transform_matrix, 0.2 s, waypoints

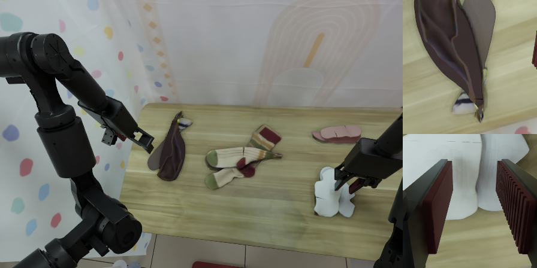R 451 -294 73, -14 0 -99, -16 -99 2, 30. L 490 301 203, 2 0 -100, 35 94 0, 83. Camera 246 18 807, 42 15 -89, 12 -99 -11
right matrix: 0.977 -0.165 -0.138 0.451 -0.166 -0.986 -0.002 -0.294 -0.136 0.025 -0.990 0.073; gripper: 0.030
left matrix: -0.936 0.352 0.018 0.490 0.352 0.936 -0.005 0.301 -0.019 0.002 -1.000 0.203; gripper: 0.083

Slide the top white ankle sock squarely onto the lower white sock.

right matrix: 0.976 -0.165 -0.142 0.443 -0.167 -0.986 -0.001 -0.291 -0.140 0.024 -0.990 0.051; gripper: 0.032
left gripper: 0.085
